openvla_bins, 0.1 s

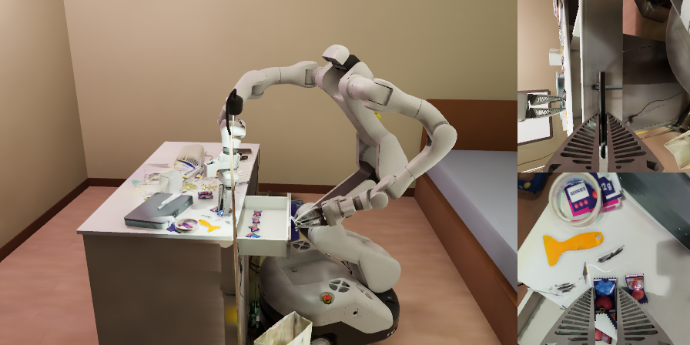R -143 152 1826, -12 95 29, -44 -31 84, 35. L 162 206 1868, -93 33 19, 37 88 29, 9. Camera 896, 0 -94 -34

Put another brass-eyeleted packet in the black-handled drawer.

128 123 126 128 128 128 68 128 128 128 128 128 128 12
